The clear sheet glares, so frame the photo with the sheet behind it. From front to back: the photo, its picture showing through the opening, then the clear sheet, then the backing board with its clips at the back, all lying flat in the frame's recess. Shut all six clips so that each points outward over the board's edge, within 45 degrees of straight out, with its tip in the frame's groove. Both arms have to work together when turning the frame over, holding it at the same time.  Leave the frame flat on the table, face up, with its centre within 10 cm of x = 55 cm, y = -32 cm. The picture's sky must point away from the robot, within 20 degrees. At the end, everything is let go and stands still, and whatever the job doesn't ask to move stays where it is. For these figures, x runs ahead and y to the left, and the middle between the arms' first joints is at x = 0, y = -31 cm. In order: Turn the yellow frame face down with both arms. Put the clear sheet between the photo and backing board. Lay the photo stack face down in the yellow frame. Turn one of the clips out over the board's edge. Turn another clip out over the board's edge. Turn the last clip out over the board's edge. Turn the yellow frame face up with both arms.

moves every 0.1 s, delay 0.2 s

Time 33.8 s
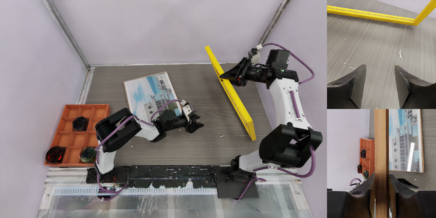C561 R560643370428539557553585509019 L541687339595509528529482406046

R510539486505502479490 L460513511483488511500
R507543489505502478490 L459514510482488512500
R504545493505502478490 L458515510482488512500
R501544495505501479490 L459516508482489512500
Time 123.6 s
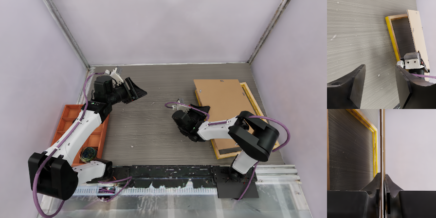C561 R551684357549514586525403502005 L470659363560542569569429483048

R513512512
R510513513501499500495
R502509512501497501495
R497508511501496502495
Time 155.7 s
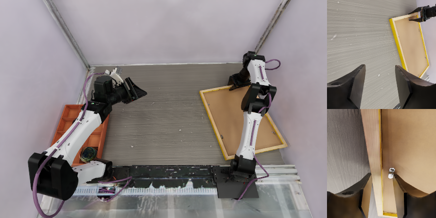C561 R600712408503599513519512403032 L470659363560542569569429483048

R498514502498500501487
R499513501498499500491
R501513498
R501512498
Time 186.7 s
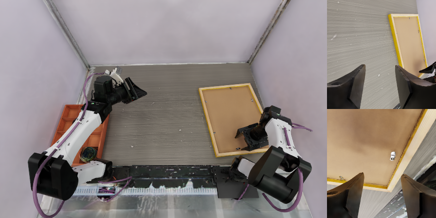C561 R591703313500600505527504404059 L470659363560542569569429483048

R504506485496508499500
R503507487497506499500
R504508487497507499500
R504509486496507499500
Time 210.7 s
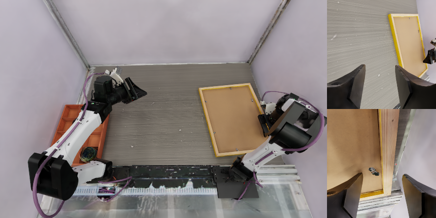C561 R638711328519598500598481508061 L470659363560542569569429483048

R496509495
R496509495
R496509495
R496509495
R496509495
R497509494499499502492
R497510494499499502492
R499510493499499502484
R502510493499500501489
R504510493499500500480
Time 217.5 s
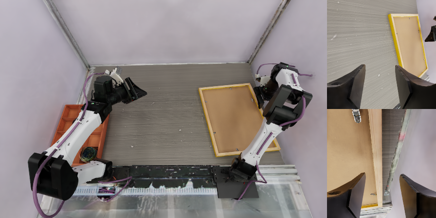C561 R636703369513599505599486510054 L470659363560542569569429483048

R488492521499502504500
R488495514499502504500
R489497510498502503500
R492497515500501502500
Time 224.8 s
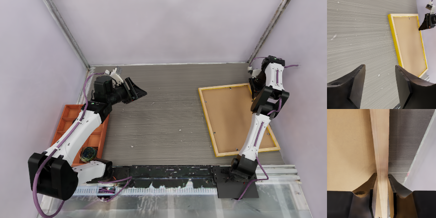C561 R633713389506600505599494508016 L470659363560542569569429483048

R500507494497500501500
R500507494497500501500
R500507494497500501500
R500508494497500501500
R500507494497500501514
R500508494497500501514
R499508494496500501511
R495508495496500501500
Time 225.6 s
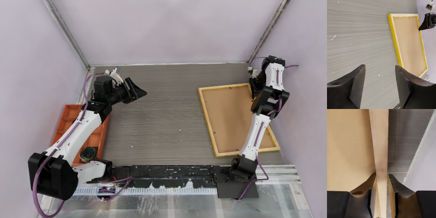C561 R634713389506600506599494509023 L470659363560542569569429483048

R495508495496500501500
R495508494496500501500
R494504495497500501506
R494501495497500501506
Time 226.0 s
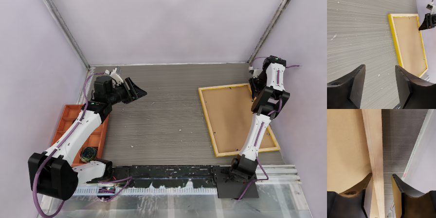C561 R635712389506600506599493508029 L470659363560542569569429483048

R493492495498500500518
R490483495498500500514
R489479495499500500517
R490474495500501500509
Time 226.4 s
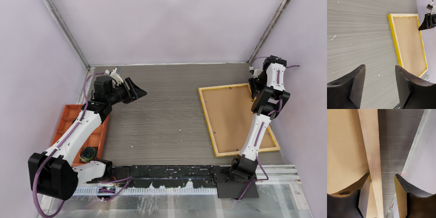C561 R635712389507600506599492508042 L470659363560542569569429483048

R493475499501501498506
R495475501502501497500
R496475503503501496500
R497475505504501496500
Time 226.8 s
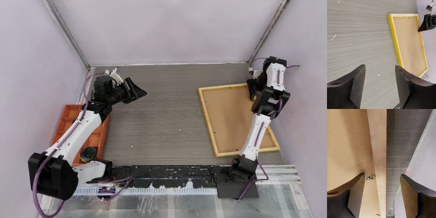C561 R634712387504600503600496509055 L470659363560542569569429483048

R497475505504501496500
R497475505504500496500
R498475505504500496500
R499476504504500497500
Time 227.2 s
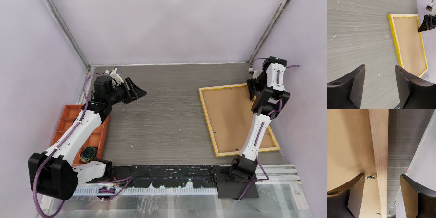C561 R633712387504600502600496508055 L470659363560542569569429483048

R502478503504501497500
R504484501503501497500
R505493500
R504502499
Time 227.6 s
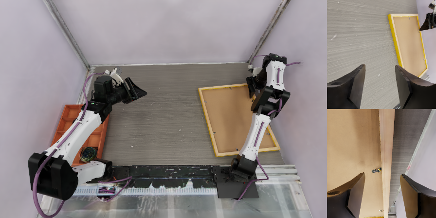C561 R632707388505600505599494508055 L470659363560542569569429483048

R502507498
R501508498
R500508499
R500508499
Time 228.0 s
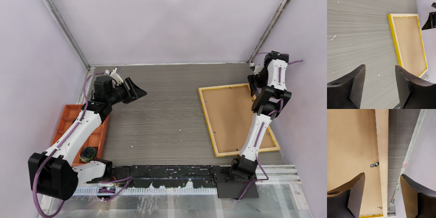C561 R632704388507599507599492508055 L470659363560542569569429483048

R500508499
R500508499
R499508499
R499508499
R491507496
R484505494500499501500
R472499490503500502500
R464479496510500500500
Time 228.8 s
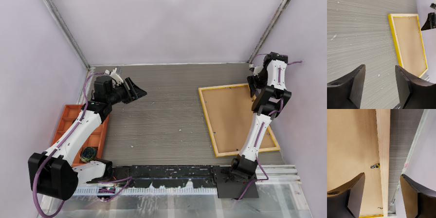C561 R631708386506600503599494508055 L470659363560542569569429483048

R462468503515500499500
R456470503515500500500
R454476503514500501500
R456481501514501502500
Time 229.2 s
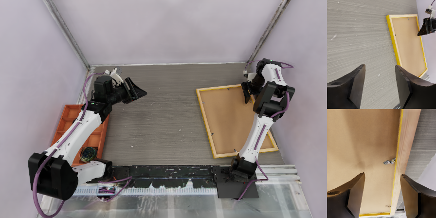C561 R622709379505600501599495509055 L470659363560542569569429483048

R457482501514501502495
R456482501514502502495
R456482502514501502500
R454484503514501503500
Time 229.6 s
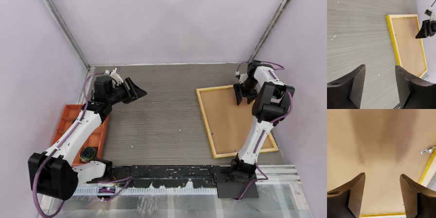C561 R608707375504600506599495510052 L470659363560542569569429483048

R453486503514501503500
R454488503513502503500
R453489503513502504500
R453489504513502504500
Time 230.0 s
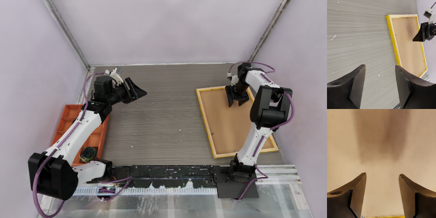C561 R594706372504599512599495511051 L470659363560542569569429483048

R453490503513502504500
R452489502513502504495
R451490502513503504495
R452490502512503505500
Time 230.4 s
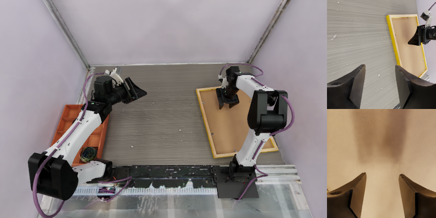C561 R580707369502598518599496511050 L470659363560542569569429483048

R468489506511503504500
R473490506510503503500
R477490506510503503500
R476491504509503502500
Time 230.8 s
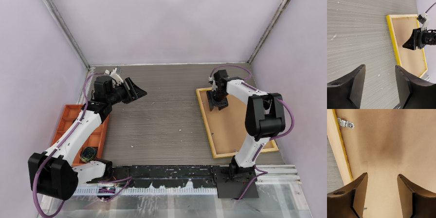C561 R566707367499597523599499512046 L470659363560542569569429483048

R475490504509502502500
R479489505509502502500
R487489506508502502500
R491491507507502501500
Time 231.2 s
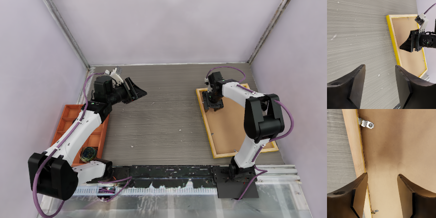C561 R560708365498597526599499511046 L470659363560542569569429483048

R492492507507502501500
R491495506507501501500
R490496505507501501500
R492495506506500501500
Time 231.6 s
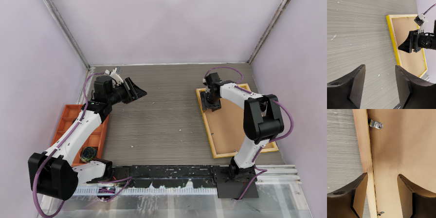C561 R557708365498596528600499509046 L470659363560542569569429483048

R494494508507501501500
R496495509506501502500
R497495508506501501500
R497494507505500501500
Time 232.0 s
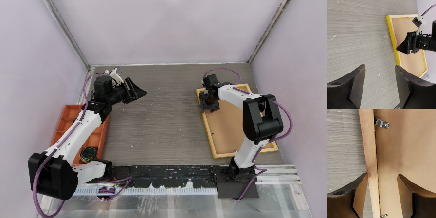C561 R556710365498596528600499509046 L470659363560542569569429483048

R497493507505500501500
R498493506505500501500
R498493506505500501500
R498493506504500501500
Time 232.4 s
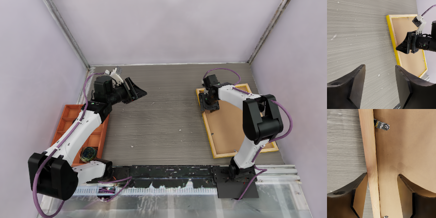C561 R556710365498596529600500509046 L470659363560542569569429483048

R498492506504500501500
R498492506504500501500
R498493505503500501500
R499496503
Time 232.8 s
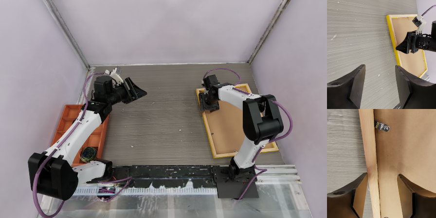C561 R556710366497595531600500509046 L470659363560542569569429483048

hold
hold
hold
R498500499
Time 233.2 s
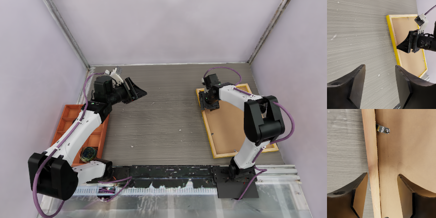C561 R555708367497594533600500509046 L470659363560542569569429483048

R496500499
R492500498
R489500497500499500500
R491500497
R495501498
R499505499500500499495
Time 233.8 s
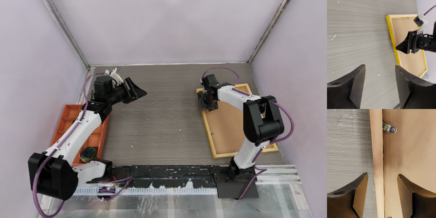C561 R553708366496594533599501510046 L470659363560542569569429483048

R501509500500501499495
R501514500499500499495
R501519498
R501521497
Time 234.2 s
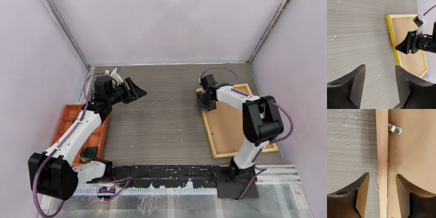C561 R551708366496594534599501510041 L470659363560542569569429483048

R502523496
R502521496497500499500
R502519495497500499500
R502516495497500499500
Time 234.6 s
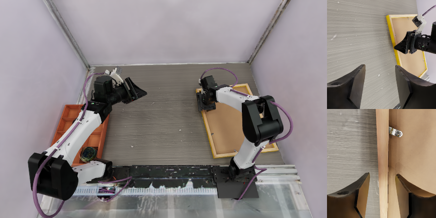C561 R551710367496593536599501510040 L470659363560542569569429483048

R502515495496500499500
R502514495496500499490
R502514495496500498490
R502512495496500499493
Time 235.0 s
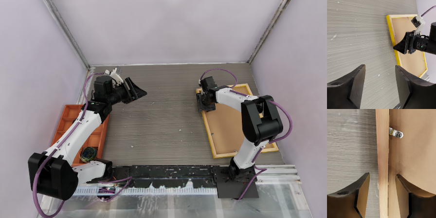C561 R551711367495593536599501510039 L470659363560542569569429483048

R501510495497500499500
R501510496497500499500
R501510496497500499500
R501510496497500499483
R501510496497500499483
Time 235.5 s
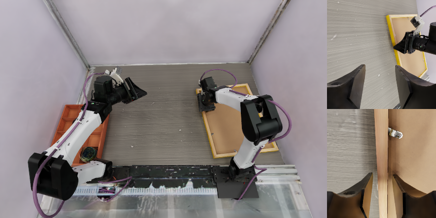C561 R552712367496593536600500510031 L470659363560542569569429483048

R500510495497500500488
R500509494496500501500
R500508494496500501500
R500508494496500501500
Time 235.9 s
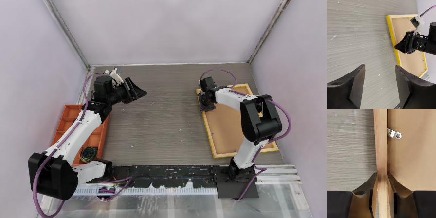C561 R552712367497593536600499510016 L470659363560542569569429483048

R499508494496500501490
R499508494496500501490
R500508494496500500492
R500508494496500500492
R501508494496500500492
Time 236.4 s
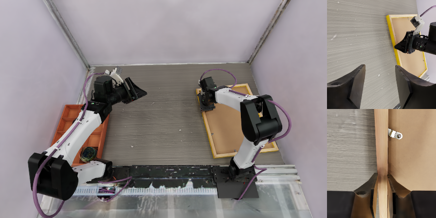C561 R552712367497593536600499510014 L470659363560542569569429483048

R501508494496500500486
R501508494496500500490
R501508494496500500490
R501508494496500500490
R501508494496500500490
R500505495496500501490
R499503496496500502490
R495495499496501504490 L504499502
R492487501495502506490 L509498503
R488478505495503509490 L519496506
R486470508496504511490 L528494509
